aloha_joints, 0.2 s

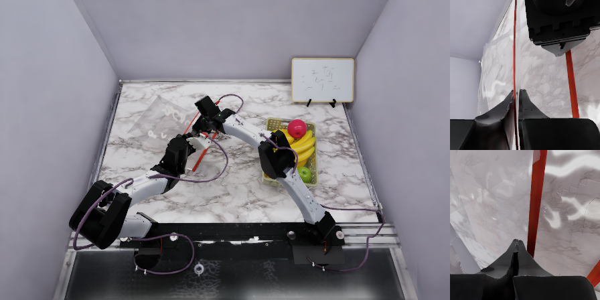R joints 43 148 129 -32 -4 72, 434 163 40, 41 47 -78, -33 -72 -61, 0. L joints -31 76 26 30 -22 46, 355 200 129, 95 -11 -31, -32 -56 -77, 2. Camera -163 41 951, 49 -1 -87, -1 -100 1
[-0.541, 1.320, 0.459, 0.521, -0.388, 0.805, 0.02, 0.756, 2.583, 2.247, -0.551, -0.062, 1.261, 0.00]

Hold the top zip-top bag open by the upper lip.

[-0.548, 1.299, 0.480, 0.545, -0.375, 0.804, 0.00, 0.759, 2.578, 2.247, -0.553, -0.069, 1.256, 0.00]
